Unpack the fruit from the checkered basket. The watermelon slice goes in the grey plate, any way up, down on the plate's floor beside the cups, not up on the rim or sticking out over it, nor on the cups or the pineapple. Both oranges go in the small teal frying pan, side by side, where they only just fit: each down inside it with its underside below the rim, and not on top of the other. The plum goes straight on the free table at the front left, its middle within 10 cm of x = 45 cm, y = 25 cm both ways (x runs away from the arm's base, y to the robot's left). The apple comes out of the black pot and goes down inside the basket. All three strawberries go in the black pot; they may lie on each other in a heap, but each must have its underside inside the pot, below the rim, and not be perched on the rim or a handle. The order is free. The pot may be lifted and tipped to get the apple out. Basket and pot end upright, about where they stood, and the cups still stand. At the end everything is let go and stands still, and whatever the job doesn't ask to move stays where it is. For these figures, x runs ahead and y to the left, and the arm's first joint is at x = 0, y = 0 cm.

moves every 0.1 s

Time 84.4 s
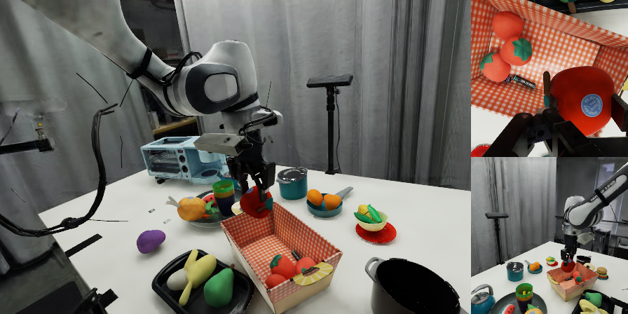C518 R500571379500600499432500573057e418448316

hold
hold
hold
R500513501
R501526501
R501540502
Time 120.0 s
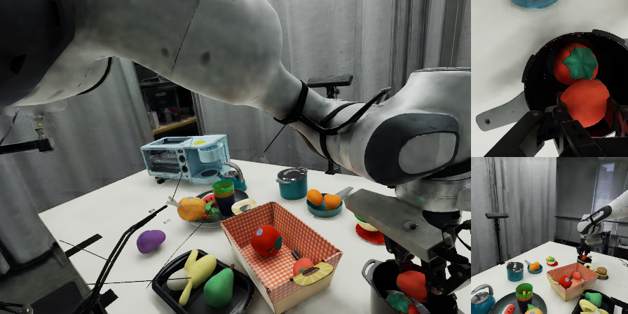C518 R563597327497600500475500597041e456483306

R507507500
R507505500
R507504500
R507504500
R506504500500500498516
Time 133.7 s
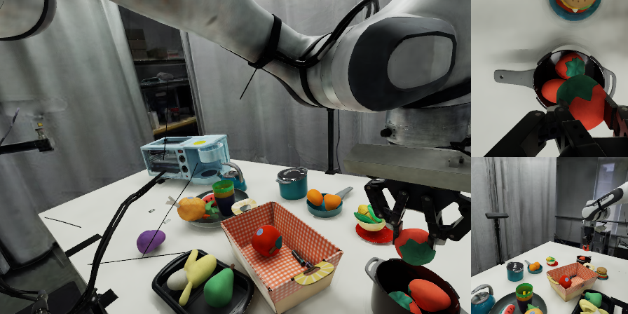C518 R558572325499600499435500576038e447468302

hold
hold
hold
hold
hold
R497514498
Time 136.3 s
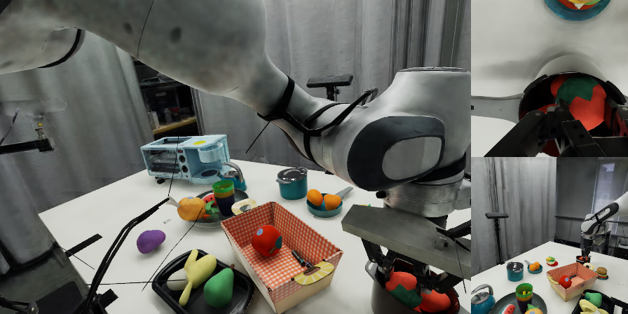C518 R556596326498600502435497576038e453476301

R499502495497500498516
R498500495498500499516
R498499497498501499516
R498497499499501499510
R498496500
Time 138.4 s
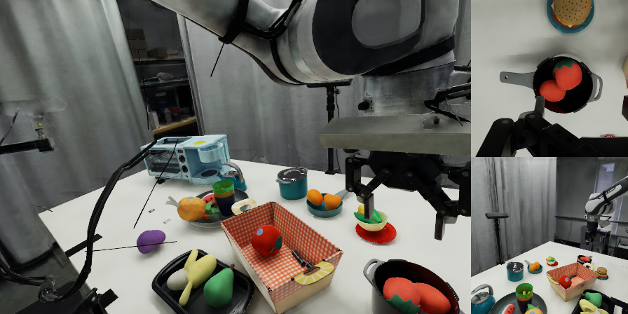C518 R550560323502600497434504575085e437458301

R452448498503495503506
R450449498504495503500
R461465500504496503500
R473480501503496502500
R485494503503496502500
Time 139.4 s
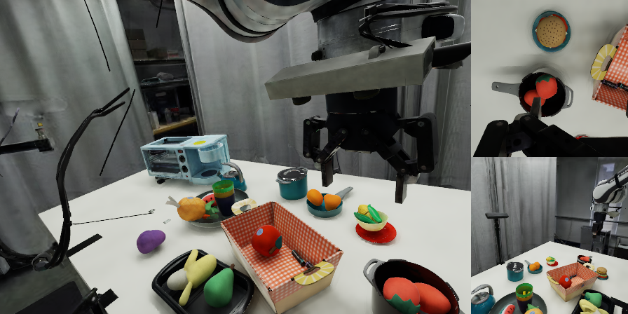C518 R536545322500600499431501572088e422447300

R502500503
R503500502
R504499502
R504499501
R503499500
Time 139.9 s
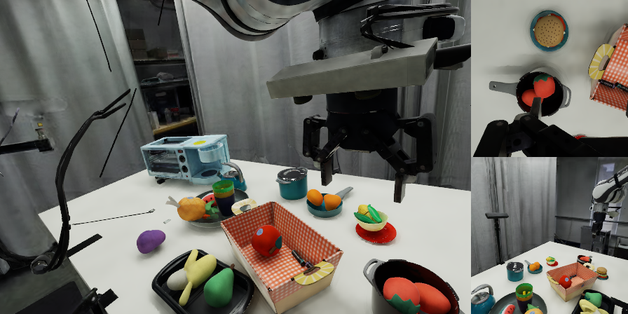C518 R536545322499600500431500572088e422447300

R502500500
hold
hold
hold
hold
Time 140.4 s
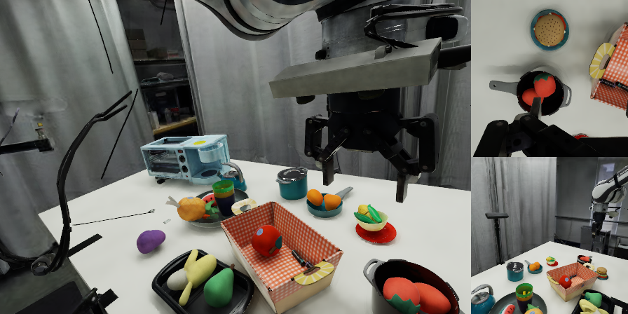C518 R537545323499600500431500572088e423448300

hold
hold
hold
hold
hold
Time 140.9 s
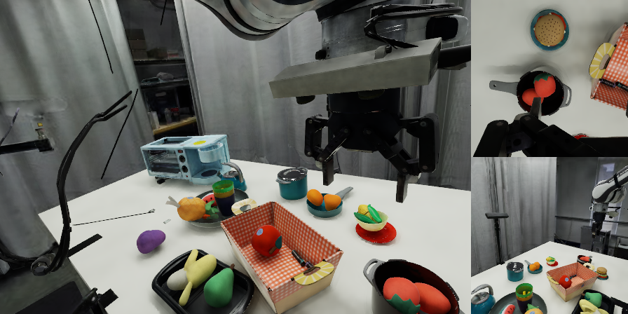C518 R537545323499600500431500572088e423448300

hold
hold
hold
hold
hold
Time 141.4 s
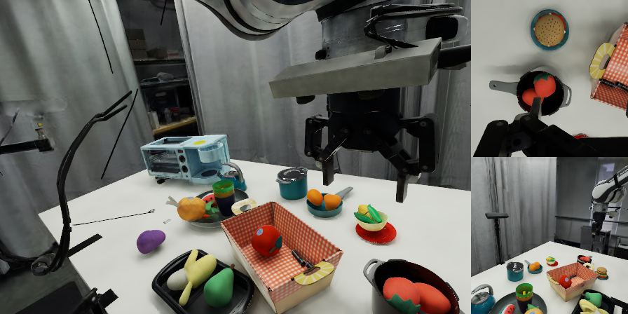C518 R537545323499600500431500572088e423448300

done
